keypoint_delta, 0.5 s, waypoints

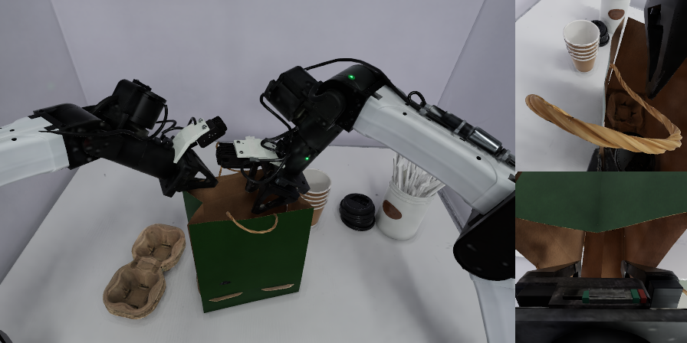R 8 410 400, -57 82 -11, 22 3 -97, 47. L -76 413 444, 73 64 24, 38 -8 -92, 2. Camera 676, 2 66 75, 100 -3 0

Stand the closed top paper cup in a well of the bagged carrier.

R561456494522504531481499537 L505501492499498508503497499
